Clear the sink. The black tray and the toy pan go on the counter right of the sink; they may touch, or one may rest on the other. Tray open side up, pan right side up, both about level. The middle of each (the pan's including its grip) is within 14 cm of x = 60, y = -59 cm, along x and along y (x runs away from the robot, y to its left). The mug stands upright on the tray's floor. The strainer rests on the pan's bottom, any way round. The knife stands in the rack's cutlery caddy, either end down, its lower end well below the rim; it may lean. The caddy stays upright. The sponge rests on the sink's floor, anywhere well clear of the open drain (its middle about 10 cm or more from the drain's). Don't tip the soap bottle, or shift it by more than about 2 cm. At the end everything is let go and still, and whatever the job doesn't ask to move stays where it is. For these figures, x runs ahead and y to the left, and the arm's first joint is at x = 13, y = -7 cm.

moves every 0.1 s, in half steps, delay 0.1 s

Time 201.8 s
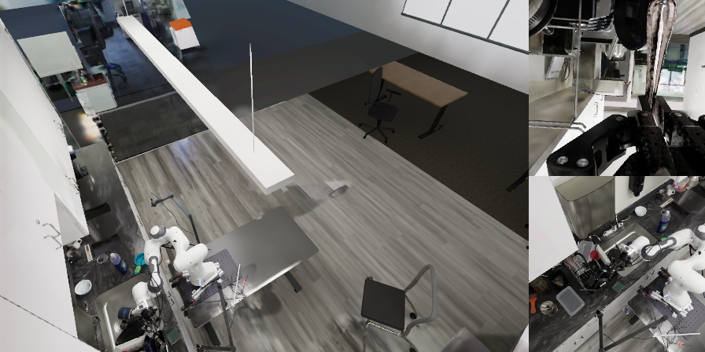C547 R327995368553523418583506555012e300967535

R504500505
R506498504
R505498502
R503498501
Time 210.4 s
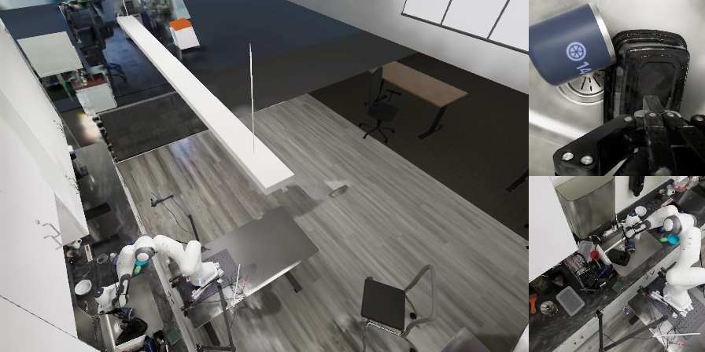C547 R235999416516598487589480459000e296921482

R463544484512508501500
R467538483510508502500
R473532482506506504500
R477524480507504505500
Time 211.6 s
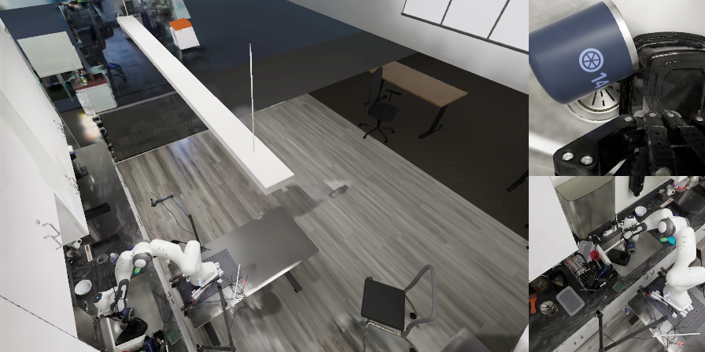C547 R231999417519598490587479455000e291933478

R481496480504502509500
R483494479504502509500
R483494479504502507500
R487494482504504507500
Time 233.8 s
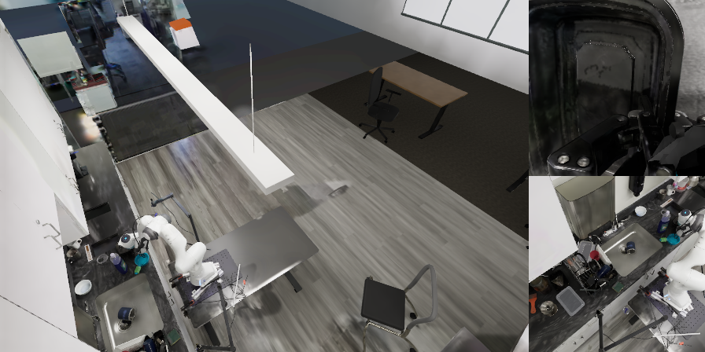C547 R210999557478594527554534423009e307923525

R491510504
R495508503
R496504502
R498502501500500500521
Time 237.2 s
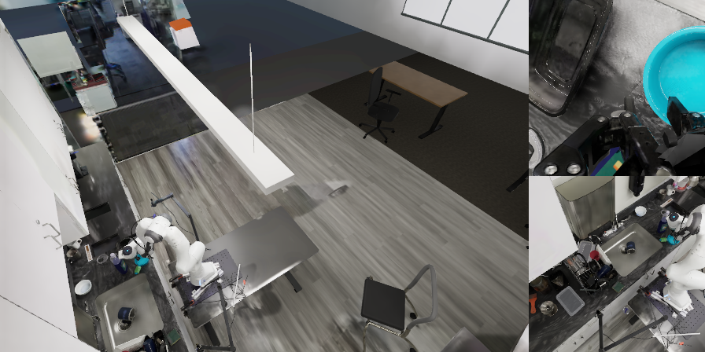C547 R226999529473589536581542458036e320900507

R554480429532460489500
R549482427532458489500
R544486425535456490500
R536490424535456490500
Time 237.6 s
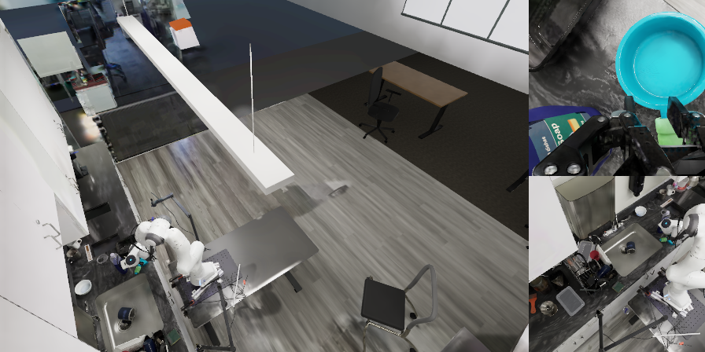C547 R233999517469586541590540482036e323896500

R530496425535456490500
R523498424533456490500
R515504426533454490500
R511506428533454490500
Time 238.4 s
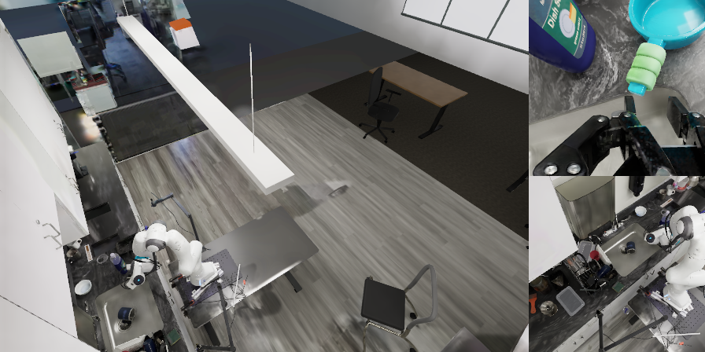C547 R241999492456576547589529536036e322896489

R500530422535450485500
R499530420535450485500
R497530421535450485500
R496530419535450485500
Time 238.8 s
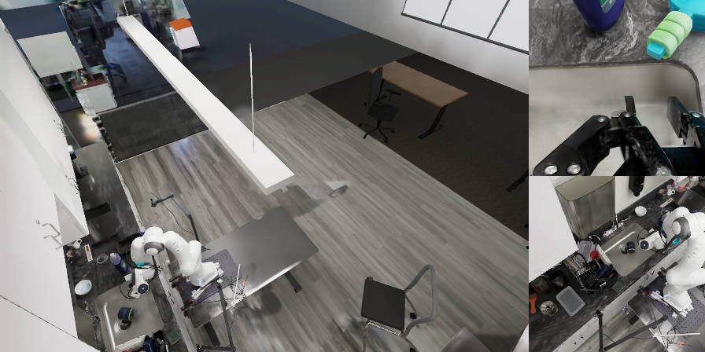C547 R243999480448572547578517560036e318898484

R495530418533450486500e464532458
R493532417534450488500e465534455
R490532416534450488500
R490532416536452487500
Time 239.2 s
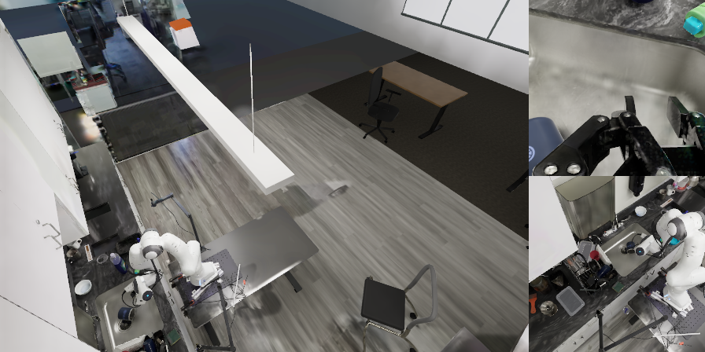C547 R245999467441569543561503579036e314902478

R489534419536452487500
R488536417536452487500
R490536416534452488500
R491536413534452488500
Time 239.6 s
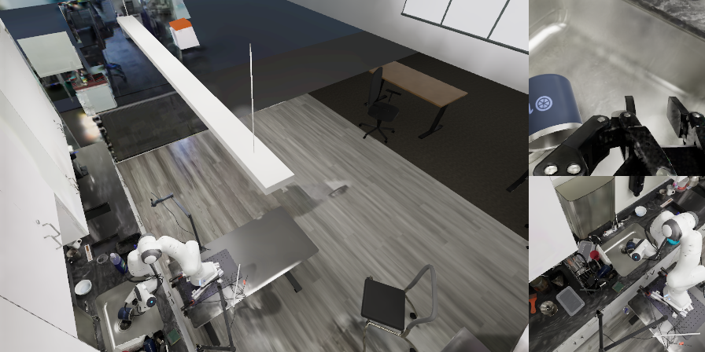C547 R246999455435566538540487591036e311906472

R492538415534454488500
R491540418532456489500
R489532441523468493500
R486542458517480494500
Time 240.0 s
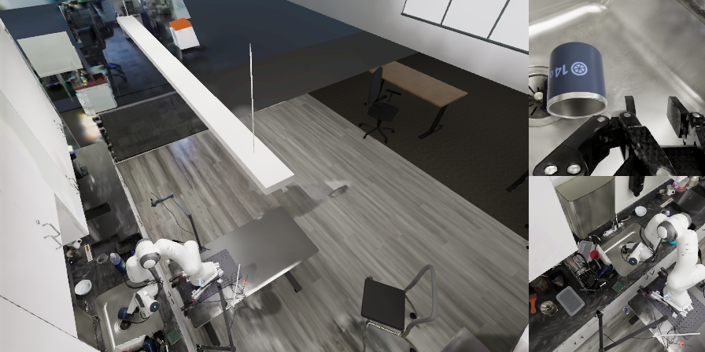C547 R247999443431565532518473595036e308910466

R485546469513488496500
R483550475512492497500
R484548477510494497500
R484544481508494498500
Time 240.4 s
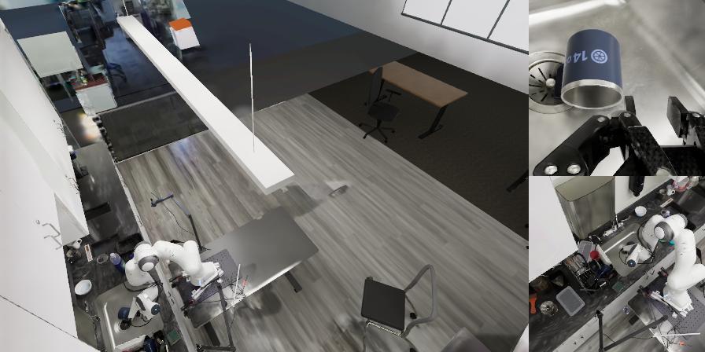C547 R247999439430565530512469594036e305915464

R484538486506496499500
R484532490507498501500
R484528490507498501500
R486526489
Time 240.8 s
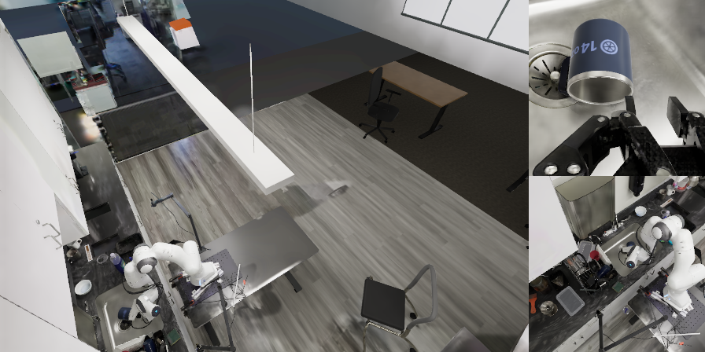C547 R247999438430565530510468594036e302919462

R488526488
R488522490
R488516493
R488510493
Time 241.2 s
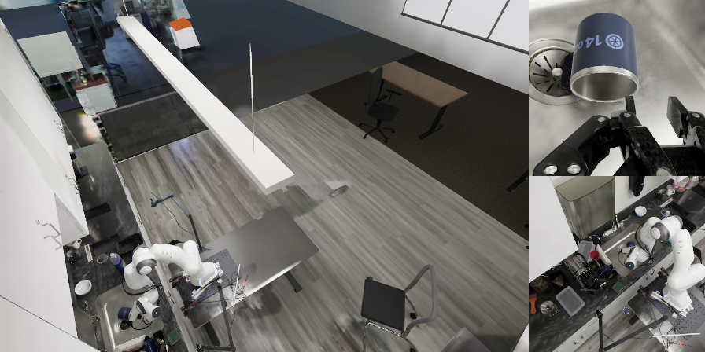C547 R246999437430565530510467594036e301922461

R488506493
R488504495
R491504495
R496504495
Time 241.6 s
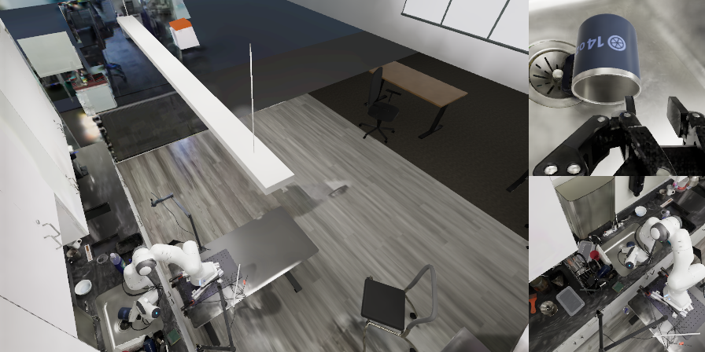C547 R245999437429564530510467594036e300923461

R499504498
hold
hold
hold
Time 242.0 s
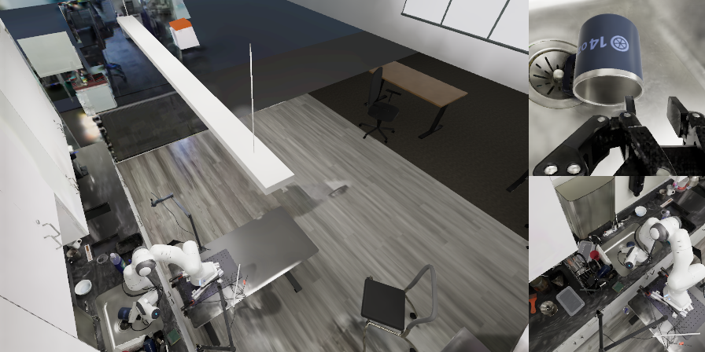C547 R245999436429564530509465593036e299924461

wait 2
R502498504
R502498504
R502498504
R502498504
R493506504505502497500
R484514503513502496500
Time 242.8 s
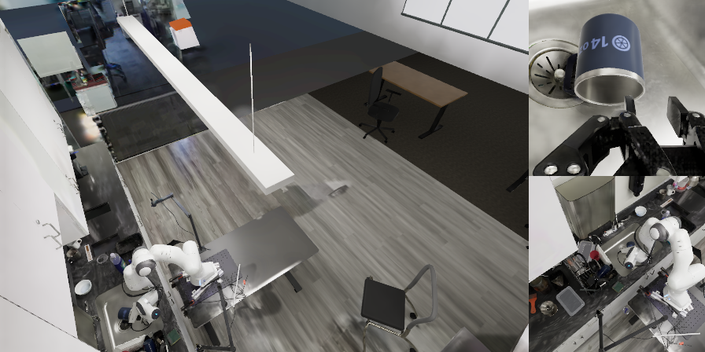C547 R245999436429564531509465593036e299925460

R473528504515500495500
R464540504517500494500
R460550509512500497500
R458552514508500498500
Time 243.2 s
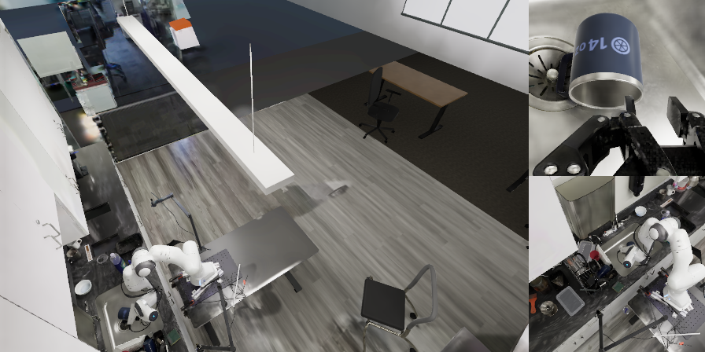C547 R242999437431563535508459591036e298927460

R466542512
R468538511
R470532508
R471528505
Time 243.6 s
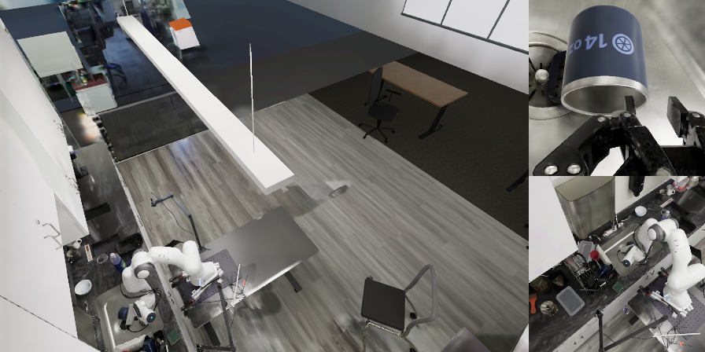C547 R237999440432563538510456589036e295933460

R475524503
R478522500
R478522500497494499500
R479524502497494499500
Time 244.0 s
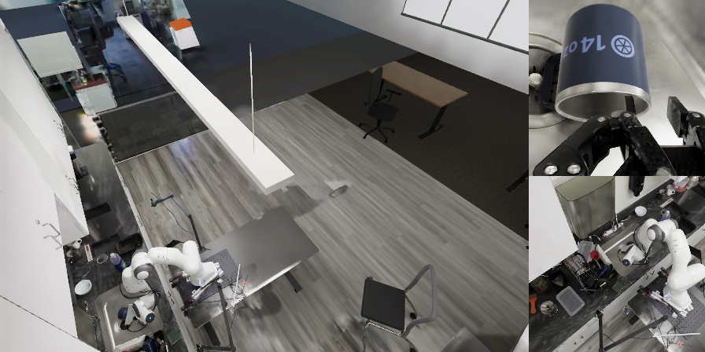C547 R235999441432562540511455589036e294935460

R477524502497494499500
R479524502497494499500
R484522499497494499500
R488518495496492497500
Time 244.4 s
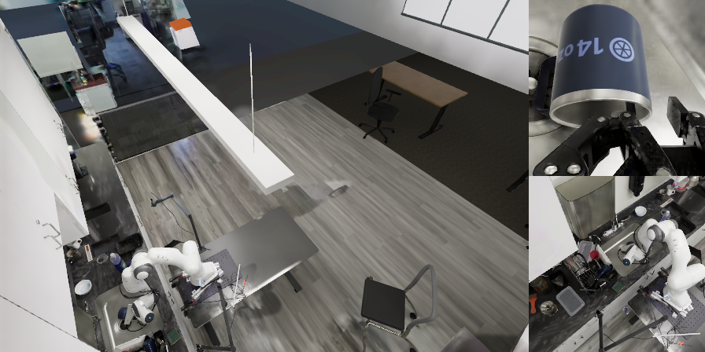C547 R233999442432561540511455588036e293937460

R490516494496492497500
R492514493496492497500
R490512494496494500500
R494510496
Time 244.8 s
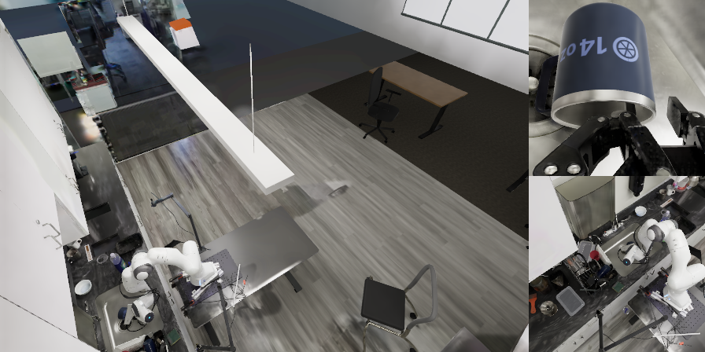C547 R232999442432562539510455589036e293937461

R496508497
R499504498
R501502497498500501463
R501500497498500501463
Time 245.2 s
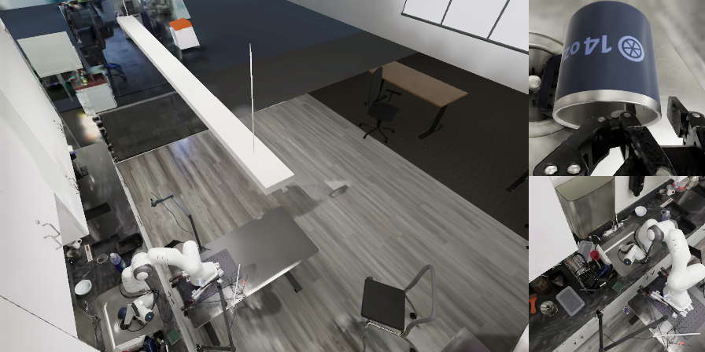C547 R231999442431563537507455589035e293938461

R499498498498502501467
R499498498498502501477
R499498498498502501487
R502498499500500500491
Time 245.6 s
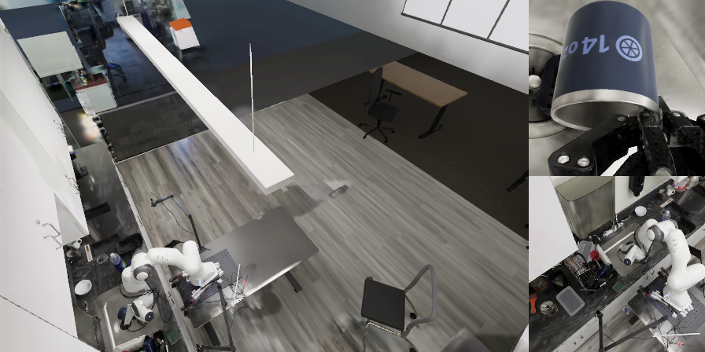C547 R231999442431563537508456589009e293938461

R502498499500500500491
R502478504500500500491
R502456508
R502426517498502501491
R503394525
R509378536490514507491
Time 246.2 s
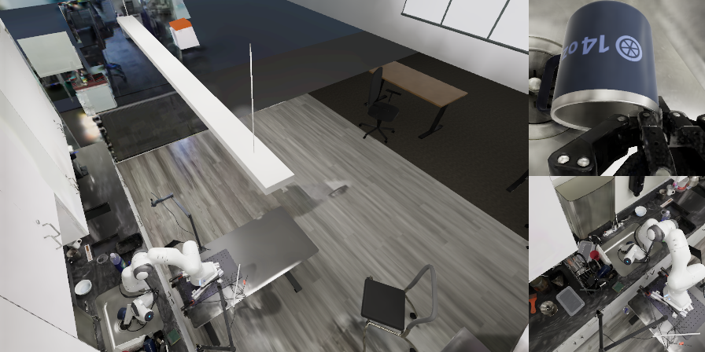C547 R231999441431563536508457590009e294936461

R517372543482526513491
R526384545473536518491
R530398543469540519491
R534410541467540518491
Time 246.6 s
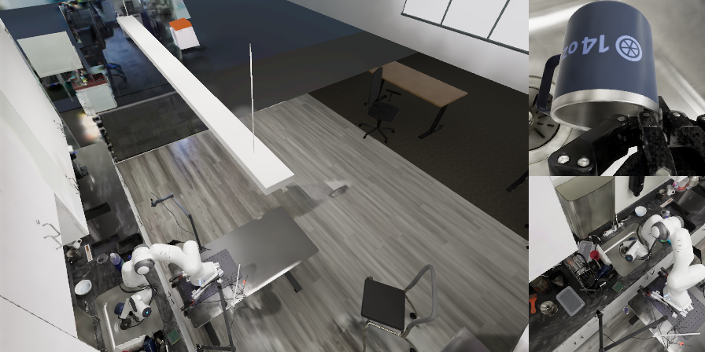C547 R230999445432563537520468592009e297925465

R531416541467542518491
R531418541468542520491
R529416541466544521491
R528416540466544521491
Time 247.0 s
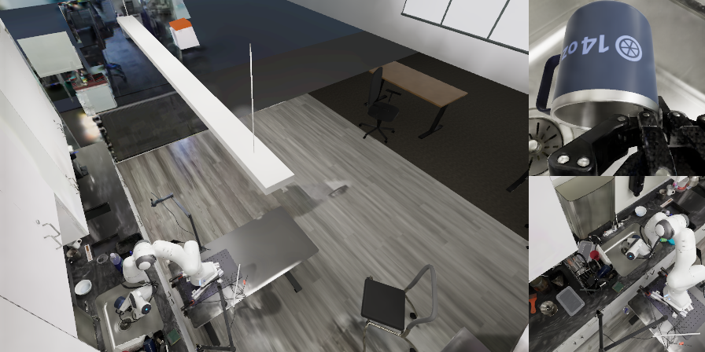C547 R233999449434564539541487590009e301918469

R528414540466544521491
R526414541468542520491
R526414541468542522491
R526414541468542522491
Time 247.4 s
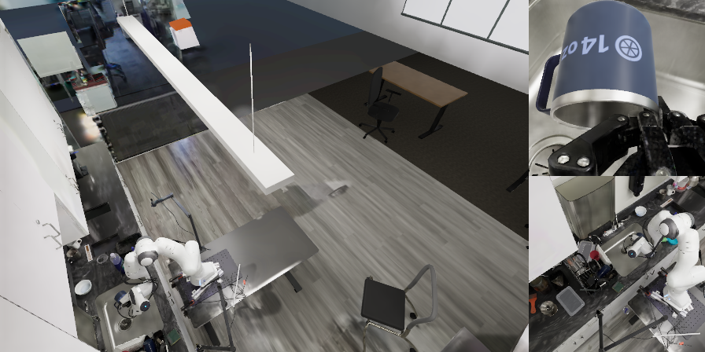C547 R235999453436565541559508580009e305911473

R529414541467544523491
R527414542467544523491
R528414544468544522491
R525416548468542522491
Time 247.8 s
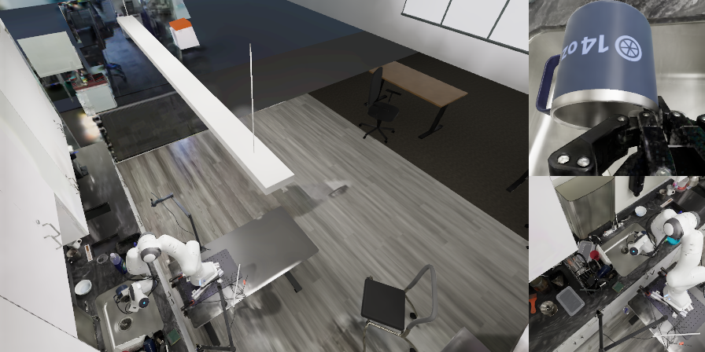C547 R237999457438567542573528563009e311905476

R525418550469542524491
R523422556470544526491
R523424560472544525491
R520428564472544525491
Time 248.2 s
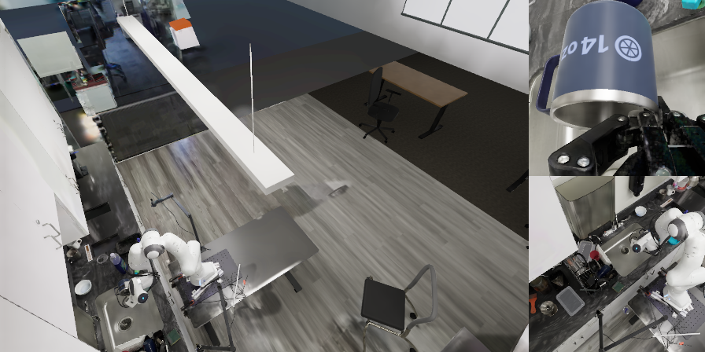C547 R239999462440568542580545540009e318899479

R519430566472544525491
R517432572473544527491
R514434575475544526491
R514436578475546526491
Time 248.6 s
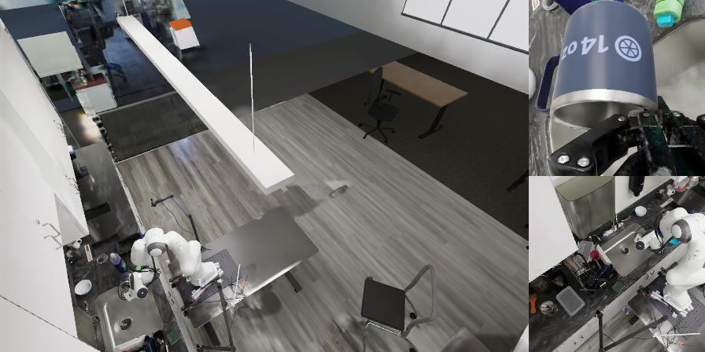C547 R239999469442569543580559514009e324895482

R514438578475546526491
R513438576475546526491
R513438576475544526491
R513438576476544527491
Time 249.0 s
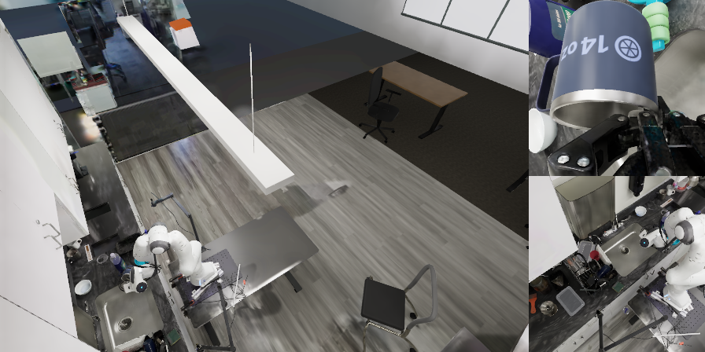C547 R239999479444569545572568486009e329892484

R514438578476544527491
R515438577476546527491
R514440575475544526491
R514440575475544526491
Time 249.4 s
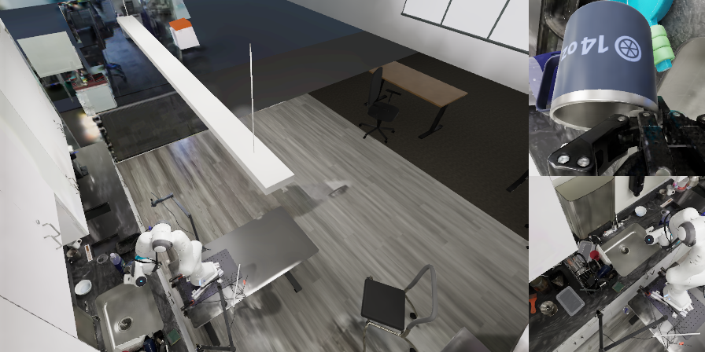C547 R239999488446570547558571461009e334889486

R514440575475544526491
R511442577475546526491
R508446576475546526491
R504450576477544525491
